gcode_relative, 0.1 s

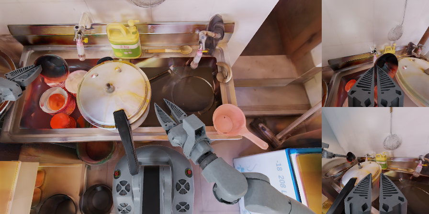R 539 -54 559, 78 51 -35, 47 -86 -19, 29. L 688 415 569, 80 -32 -51, -36 -93 2, 5. Camera 325 -49 1186, 31 0 -95, -1 -100 0

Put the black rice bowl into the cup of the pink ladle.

T1 G91 G1 X10.8 Y12.4 Z10.9 A-0.3 B0.4 C-0.5 S28.7
T2 G91 G1 X0.5 Y-20.0 Z12.3 A-2.1 B0.1 C1.2 S0.0
